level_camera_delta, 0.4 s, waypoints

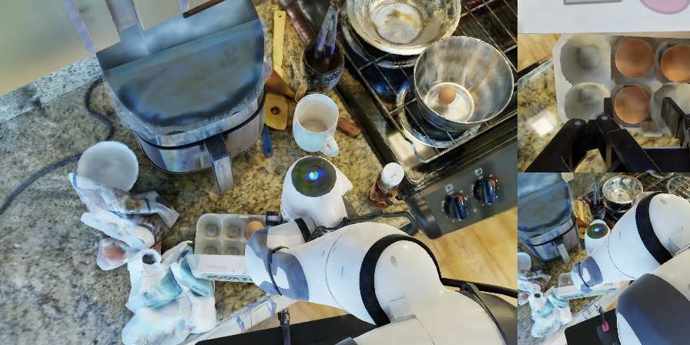R 81 1252 301, 0 100 0, -100 0 6, 50. Camera 1284, 0 95 32, 100 0 0

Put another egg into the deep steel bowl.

R503512505500500499501
